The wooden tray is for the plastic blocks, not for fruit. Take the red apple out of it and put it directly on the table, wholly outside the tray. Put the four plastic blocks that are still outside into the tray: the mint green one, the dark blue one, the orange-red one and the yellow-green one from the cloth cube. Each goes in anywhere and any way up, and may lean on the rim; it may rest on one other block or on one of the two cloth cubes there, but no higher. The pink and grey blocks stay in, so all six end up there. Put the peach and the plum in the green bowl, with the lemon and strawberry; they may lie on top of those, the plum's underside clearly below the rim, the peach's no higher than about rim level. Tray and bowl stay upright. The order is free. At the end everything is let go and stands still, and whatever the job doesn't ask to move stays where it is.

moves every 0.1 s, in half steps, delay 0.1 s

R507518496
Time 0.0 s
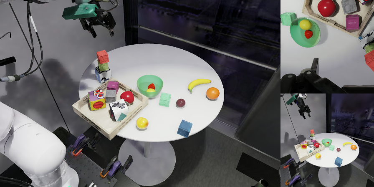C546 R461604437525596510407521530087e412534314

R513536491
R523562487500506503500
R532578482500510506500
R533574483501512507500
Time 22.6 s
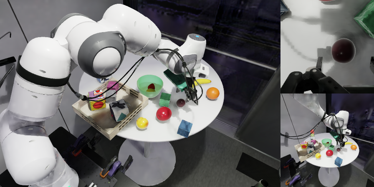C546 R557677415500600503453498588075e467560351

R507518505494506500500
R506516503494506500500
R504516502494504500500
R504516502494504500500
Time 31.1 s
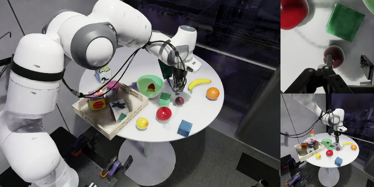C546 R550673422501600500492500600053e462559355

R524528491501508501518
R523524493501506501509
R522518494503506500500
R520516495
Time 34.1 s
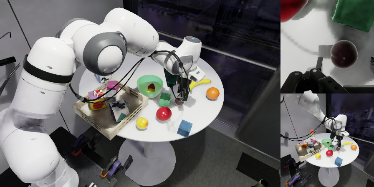C546 R556684419501600500498500600075e467565357

R499530496
R501524499
R500520500
R500520500
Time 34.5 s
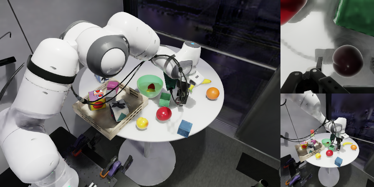C546 R555689419500600500499500600075e469567358

R500520500
R500514500
R500508500
hold
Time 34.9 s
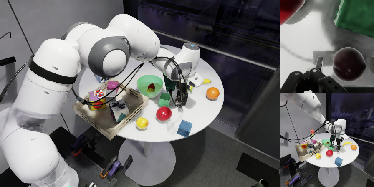C546 R555691419500600500499500600075e469568359

hold
hold
R500500500500498500460
R500500500500498500460
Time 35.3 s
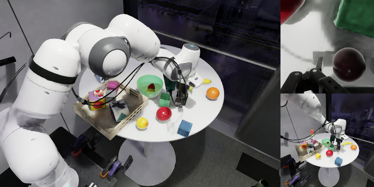C546 R555692419500600500499500600075e469568359

R500500500500498500460
R500500500500498500460
R500498500500498500460
R500498500500500500460
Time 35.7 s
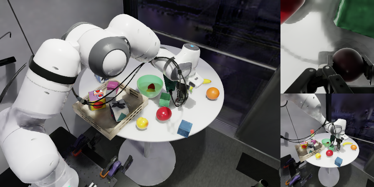C546 R555692419500600500498500600047e469568359

R500498500500500500460
R500498500500500500460
R500466500
R499434501
R483390508500506500490
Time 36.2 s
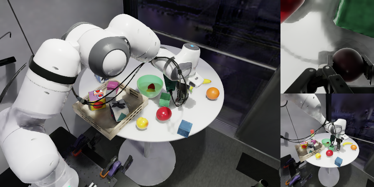C546 R556691419500600500498500600047e469568358

R461358511499512501490
R422356525497526503490
R389370538496538504490
R376412539494540503490
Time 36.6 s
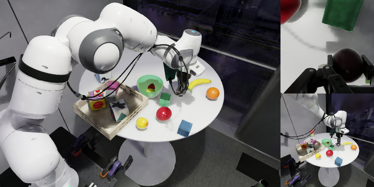C546 R555676423501600503501497600047e465562356

R378448532494538503490
R389472520491536502490
R419484500491528502490
R425490501492528500490
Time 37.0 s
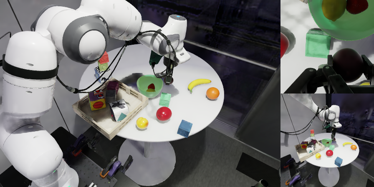C546 R537665434500600504518497598047e456555356

R423494505492530500490
R413496511493532498490
R427494509493526498490
R430506509494526497490
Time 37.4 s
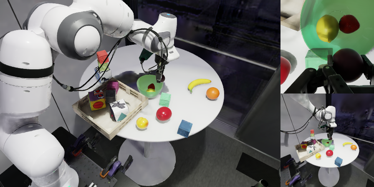C546 R526666439498600502530498595047e452554357

R433520509496528496490
R433530512496530496490
R442528507496526496490
R460534501496520496490
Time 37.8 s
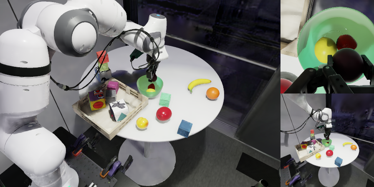C546 R516669444498600502540499592047e449553358

R479538495496514496490
R492542488496512496490
R498542489496510496490
R498538491496508496490
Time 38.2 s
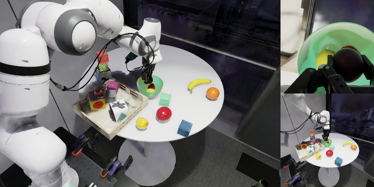C546 R512674444498600502544499590047e448554360

R497530494497508497490
R496524496497508497490
R494522497497508497490
R494520497497508497490
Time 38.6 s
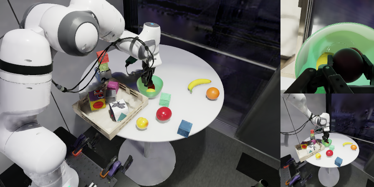C546 R512679444499600501545500589046e448555361

R493522498497506497490
R494516497497506497490
R494512497497506497490
R496506496497506497490
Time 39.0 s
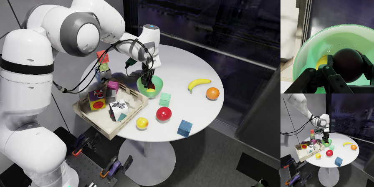C546 R512681444499600501546500589046e449556362

R496504496497506497490
R496502496497506497490
R496502496497506497490
R496502496497506497490
